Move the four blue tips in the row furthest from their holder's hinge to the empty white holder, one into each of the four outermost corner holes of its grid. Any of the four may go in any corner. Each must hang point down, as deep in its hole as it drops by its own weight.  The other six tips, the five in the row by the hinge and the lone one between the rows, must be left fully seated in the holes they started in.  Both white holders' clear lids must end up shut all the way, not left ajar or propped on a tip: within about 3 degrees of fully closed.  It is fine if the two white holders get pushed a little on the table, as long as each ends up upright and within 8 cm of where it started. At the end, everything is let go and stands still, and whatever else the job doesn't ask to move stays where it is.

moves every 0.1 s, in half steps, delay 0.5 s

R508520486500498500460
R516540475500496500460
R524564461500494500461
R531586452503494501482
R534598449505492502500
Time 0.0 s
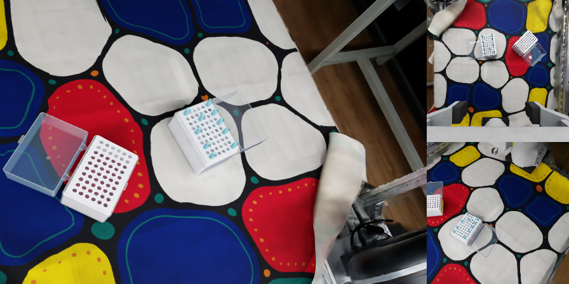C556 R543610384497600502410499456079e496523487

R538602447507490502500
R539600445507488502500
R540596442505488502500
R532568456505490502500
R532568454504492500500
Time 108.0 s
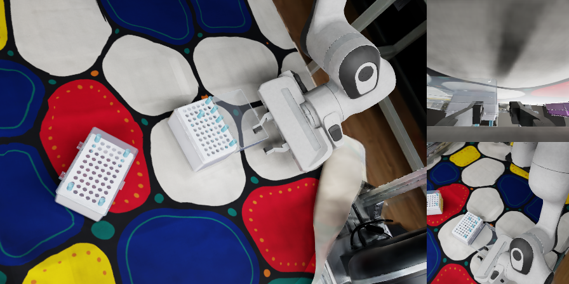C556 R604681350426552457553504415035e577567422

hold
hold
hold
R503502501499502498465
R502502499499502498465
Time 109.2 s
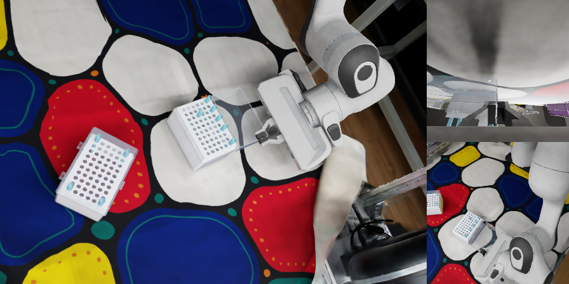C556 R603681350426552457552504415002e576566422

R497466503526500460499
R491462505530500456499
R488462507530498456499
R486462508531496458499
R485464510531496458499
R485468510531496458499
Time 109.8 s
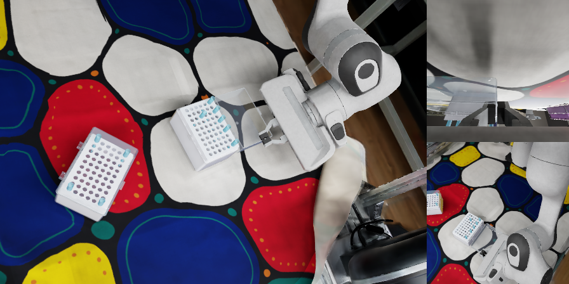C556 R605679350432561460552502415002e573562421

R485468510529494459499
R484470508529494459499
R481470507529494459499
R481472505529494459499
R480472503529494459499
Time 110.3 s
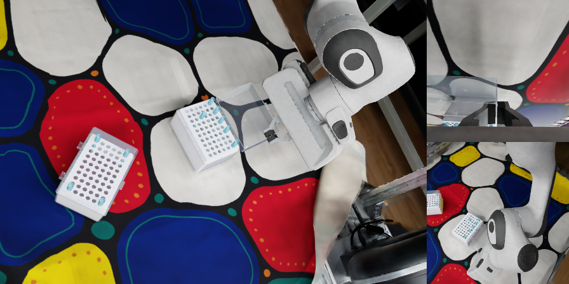C556 R605674348454585474552502414002e561549417

R480474503527494458499
R479476502527494458499
R479478502527494458499
R479480502527492458499
R480482499526492456499
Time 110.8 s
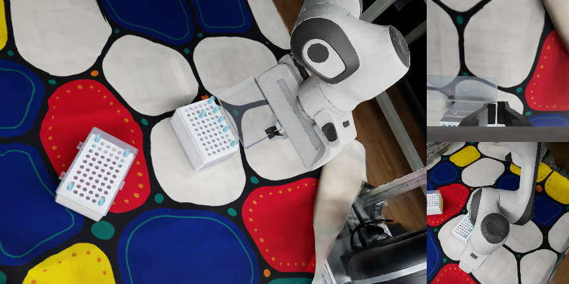C556 R603669348481598491552502415002e548541412

R480484499524492457499
R480486497524494457499
R481490496526494456499
R485496495528492455499
R488500492530492454499
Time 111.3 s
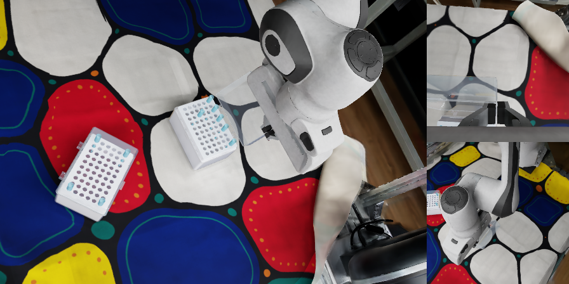C556 R599665346510599509552502415002e534538407

R491504488529492453499
R496504484528494451499
R498504479529494448499
R500504477529494448499
R507504478522494457499
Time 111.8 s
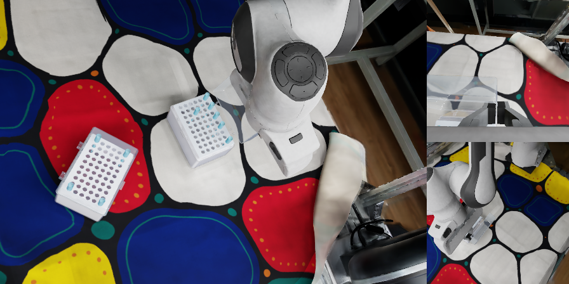C556 R593661345536591523553501415002e520538402

R509506477519496461499
R512504481518496463499
R513502482518496463499
R513498482514496469499
R508500482513496467499
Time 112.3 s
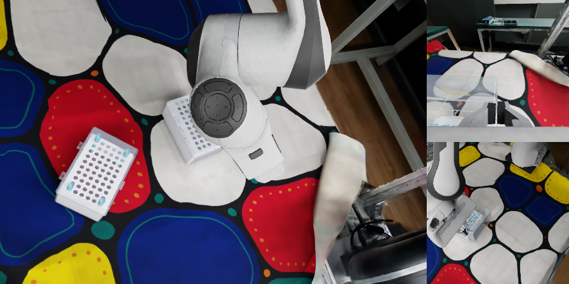C556 R588661344557573537554502416002e507544396

R506500483513496467499
R506500483513496467499
R509498484509498473499
R511498485505498479499
R514496486502496484499
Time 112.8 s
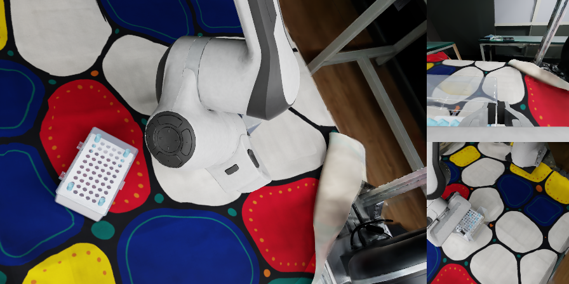C556 R586663342567559544553502416002e499552390

R513494489502496489499
R514494491500496489499
R514496491500496489499
R512498491501496491499
R506500493502498493499
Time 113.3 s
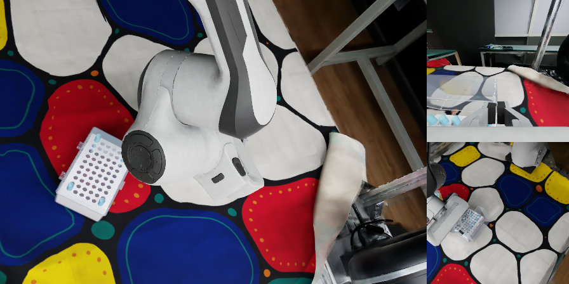C556 R585663341573550547553501415002e495557388

R502502495
hold
hold
R497498503
R497498503
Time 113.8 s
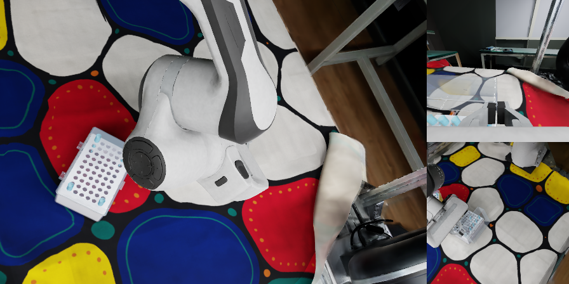C556 R587662340574546548554499416002e495559387

R497498503
R495498504
R495500504
R495500504
R495500504
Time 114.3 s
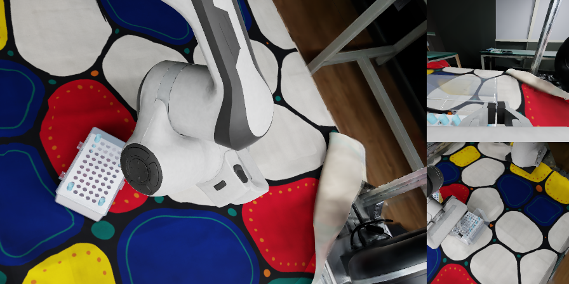C556 R587663339575545548554499416002e494561386

R495500504
R497500503
R498498505
R498498505
R498498505
R498498505
R497498503
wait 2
R500500500499500503535
R500500500500500500535
R502502499500500500528
R502502499500500500506
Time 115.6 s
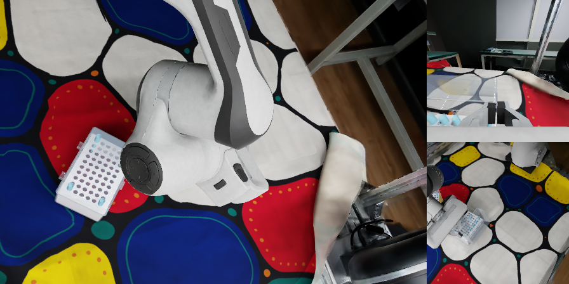C556 R587663340575545548555498416002e494560386

hold
hold
hold
hold
hold
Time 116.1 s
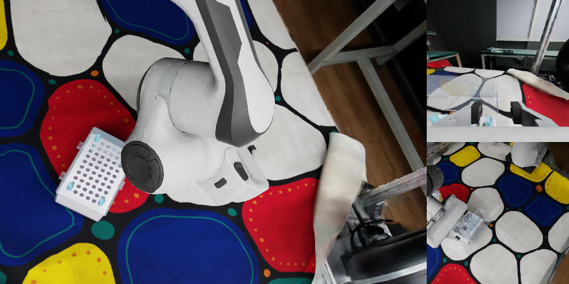C556 R587662340575546548555498417038e494560387

R482490486
R460478474
R451454467497502508500
R447434462492504514500
R477422479487504527500
R509416501480504538500
R544432532478502543500
R567456552475502546500
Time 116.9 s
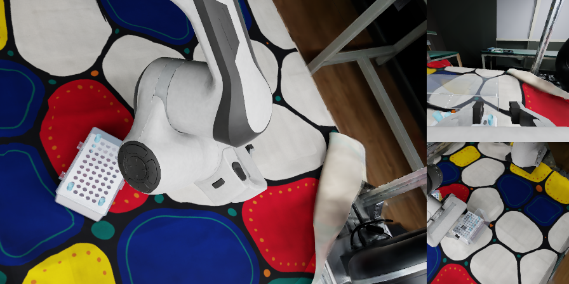C556 R585661339575546548555498417035e494558388

R560478550478502538500
R560496550477500536500
R556508547479502534500
R551514538479502529500
R533542526484502525500
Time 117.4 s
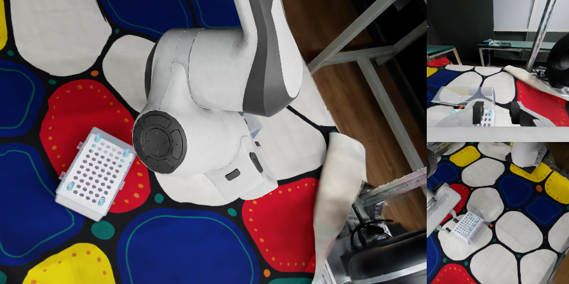C556 R584649336568560542552500415035e497547395

R515568511484502521500
R499566498490502514500
R471552479495502508500
R453536462
R438526449
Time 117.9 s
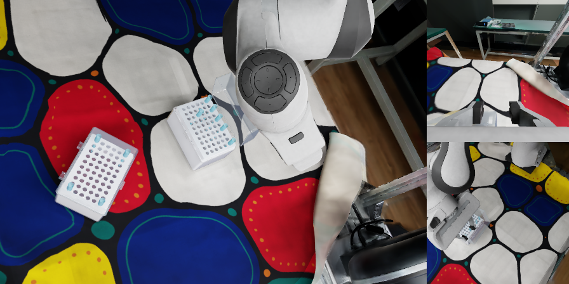C556 R597648346553578533553500415035e510537402

R431520443
R429520442
R430522441
R437500447500496496540
R443476451500496496540
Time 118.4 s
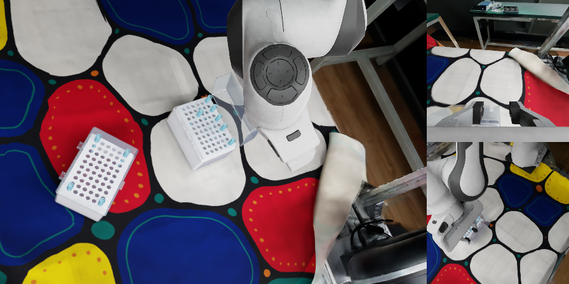C556 R594655346545585528552501415035e514537402

R456448480493496509529
R460424509483496523508
R466406539476496537500
R464394563472498545500
R462398570472498545500
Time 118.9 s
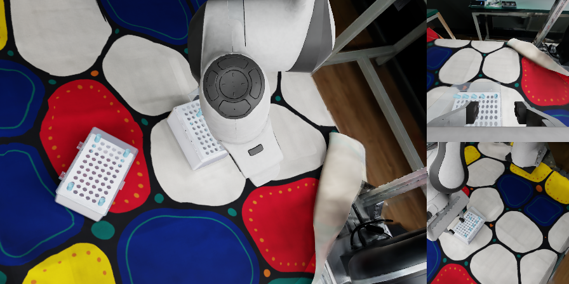C556 R579657338545585527551501414060e509537402

R462406568473500542500
R467438547482502531500
R475466529489502517500
R483490513497502508500
R488502502
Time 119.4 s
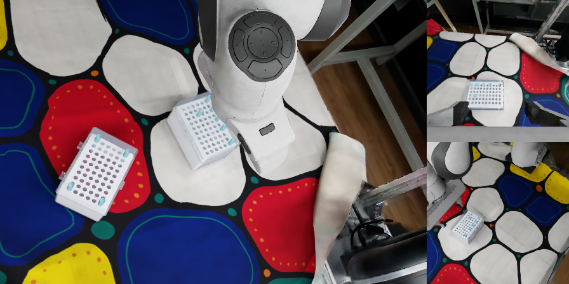C556 R573645339531593519552500415077e511529413

R493506498
R497504497
R501504497
R506502500
R506502500
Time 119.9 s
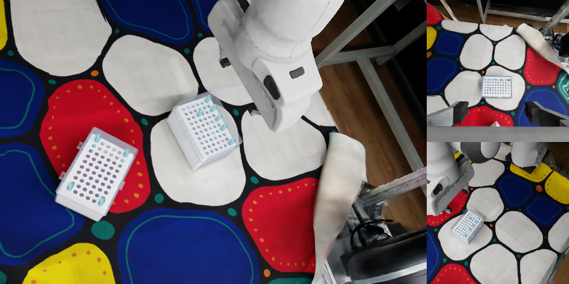C556 R569634346517598509553499415077e517520431

R506502500
hold
hold
R500502496
R500502496
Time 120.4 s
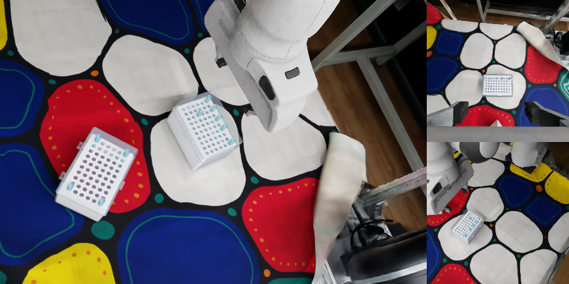C556 R568635346516598509552500415077e517520431

R500500496
R503498497
R502498495
R503498497
hold
hold
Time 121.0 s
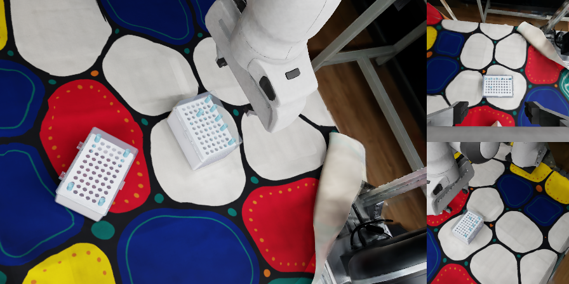C556 R568635346516598510552500415077e517520431

hold
hold
hold
hold
hold
hold
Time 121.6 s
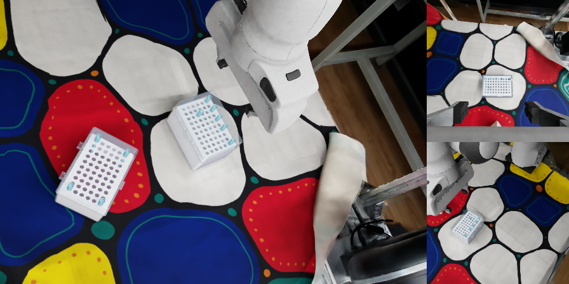C556 R569635346516598510552500415077e517521431

hold
hold
hold
hold
hold
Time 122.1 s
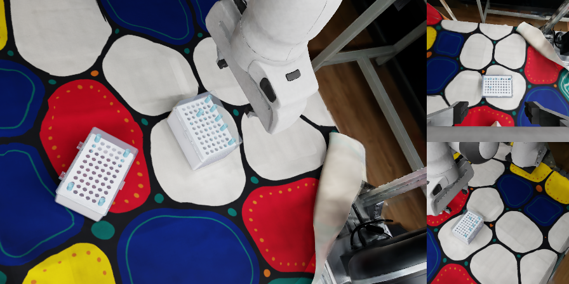C556 R569635346516598510552500415077e517521431

hold
hold
hold
hold
hold
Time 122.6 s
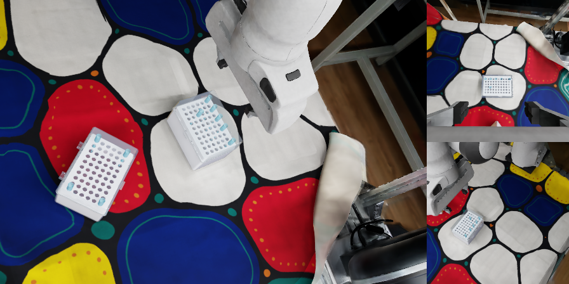C556 R569635346516598510552500415077e517521431

done
